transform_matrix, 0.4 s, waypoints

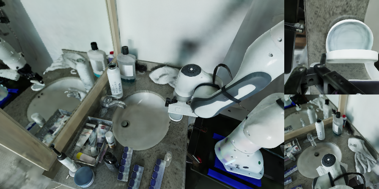R 326 -76 39, 3 -17 -98, 97 23 -1, 79. Camera 293 451 700, 30 -61 -73, -90 -44 0
matrix: -0.231 0.972 0.034 0.326 0.957 0.233 -0.170 -0.076 -0.173 -0.007 -0.985 0.039; gripper: 0.079

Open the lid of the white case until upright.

matrix: -0.230 0.973 -0.017 0.325 0.971 0.231 0.066 -0.079 0.068 -0.002 -0.998 0.049; gripper: 0.066
